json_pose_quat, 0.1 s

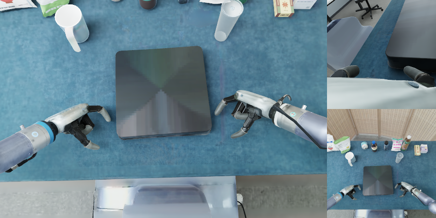R 281 -167 51, -52 76 -39, 85 39 -36, 73, tips -24 83 121, -44 148 131, -35 75 73, -49 70 65, -64 71 56. L 255 176 49, -35 -79 -50, 92 -18 -36, 80, tips 13 79 130, 29 149 142, 37 67 97, 46 70 74, 63 69 66. Camera 147 2 700, 26 0 -97, 1 -100 0
{"right": {"position": [0.281, -0.167, 0.051], "rotation": [0.528, -0.530, -0.645, -0.153], "gripper": 0.073, "thumb": [-0.024, 0.083, 0.121], "index": [-0.044, 0.148, 0.131], "middle": [-0.035, 0.075, 0.073], "ring": [-0.049, 0.070, 0.065], "little": [-0.064, 0.071, 0.056]}, "left": {"position": [0.255, 0.176, 0.049], "rotation": [0.178, 0.611, 0.616, -0.465], "gripper": 0.080, "thumb": [0.013, 0.079, 0.130], "index": [0.029, 0.149, 0.142], "middle": [0.037, 0.067, 0.097], "ring": [0.046, 0.070, 0.074], "little": [0.063, 0.069, 0.066]}}

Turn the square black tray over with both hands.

{"right": {"position": [0.281, -0.160, 0.041], "rotation": [0.527, -0.529, -0.647, -0.152], "gripper": 0.081, "thumb": [-0.024, 0.084, 0.121], "index": [-0.044, 0.147, 0.131]}, "left": {"position": [0.255, 0.170, 0.039], "rotation": [0.178, 0.611, 0.615, -0.465], "gripper": 0.086}}
